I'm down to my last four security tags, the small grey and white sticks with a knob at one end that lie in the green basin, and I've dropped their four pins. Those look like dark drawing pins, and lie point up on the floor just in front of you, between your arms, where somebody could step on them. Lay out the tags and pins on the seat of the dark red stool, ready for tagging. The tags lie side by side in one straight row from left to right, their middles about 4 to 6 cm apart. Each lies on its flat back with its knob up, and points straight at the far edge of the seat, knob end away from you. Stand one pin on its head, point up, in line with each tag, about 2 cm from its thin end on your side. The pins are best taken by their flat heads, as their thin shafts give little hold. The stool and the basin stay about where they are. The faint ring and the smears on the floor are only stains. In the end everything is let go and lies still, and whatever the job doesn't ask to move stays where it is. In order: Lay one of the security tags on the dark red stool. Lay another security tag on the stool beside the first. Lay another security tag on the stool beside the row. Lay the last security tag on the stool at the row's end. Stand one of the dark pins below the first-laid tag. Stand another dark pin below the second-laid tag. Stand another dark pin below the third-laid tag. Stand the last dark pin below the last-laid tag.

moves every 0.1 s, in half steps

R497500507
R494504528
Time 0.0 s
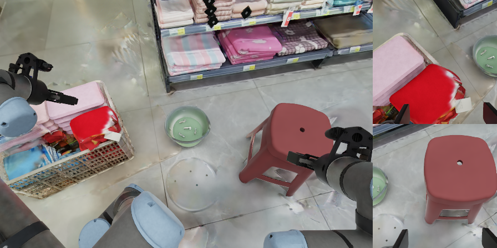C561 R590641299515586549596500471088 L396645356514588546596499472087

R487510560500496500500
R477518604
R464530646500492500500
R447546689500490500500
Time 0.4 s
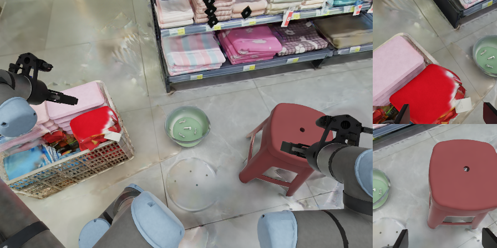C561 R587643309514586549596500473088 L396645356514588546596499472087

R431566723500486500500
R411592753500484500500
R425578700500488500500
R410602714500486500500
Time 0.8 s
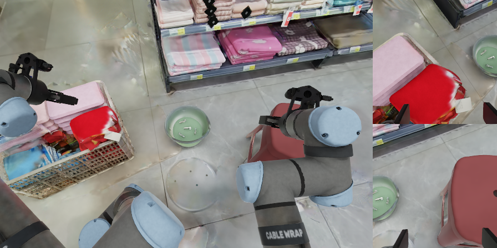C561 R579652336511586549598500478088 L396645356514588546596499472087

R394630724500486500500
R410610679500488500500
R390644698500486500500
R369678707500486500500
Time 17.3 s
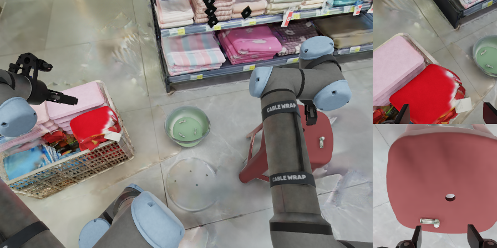C561 R616662348536593489521504598059 L396645356514588546596499472087

R419430541512492551500
R443450528508494535500
R465466516505496523500
R481480508503498512500
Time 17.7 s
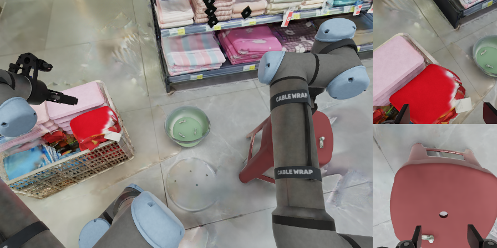C561 R608656352520598493518503598059 L396645356514588546596499472087

R491488504501498506500
R497494503
R498496500
hold
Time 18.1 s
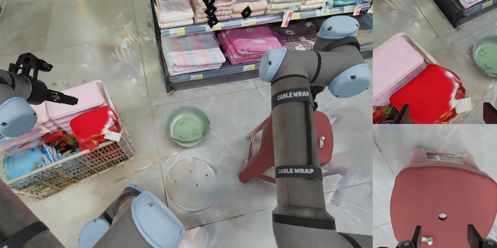C561 R607655352519598494517503598059 L396645356514588546596499472087

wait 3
R494510512
R475540545502500501500
R444590593503500503500
R399652649506500507500
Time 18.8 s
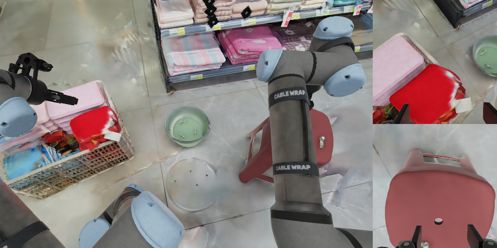C561 R604659357518598495517502599059 L396645356514588546596499472087

R409638630504500507500
R372686659506498509500
R398646618503498505500
R357700644504498507500
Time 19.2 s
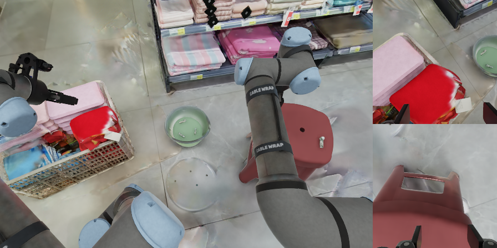C561 R592678374515599497516501599059 L396645356514588546596499472087

R385658607503498505500
R337720628504498509500
R370674596502498508500
R321736607502498510500
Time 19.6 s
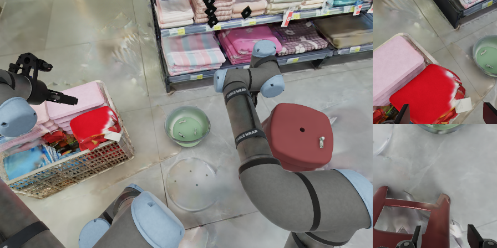C561 R575700389512599498515500599059 L396645356514588546596499472087

R360686578502498508500
R315742580502498510500
R357688556502498508500
R317738551502498510500
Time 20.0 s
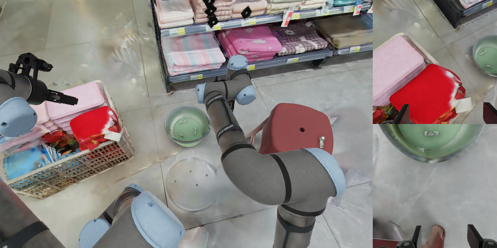C561 R556725399508600500515499599059 L396645356514588546596499472087

R360684532502498508500
R329726523500498510500
R369672512499500506500
R351702502500500508500
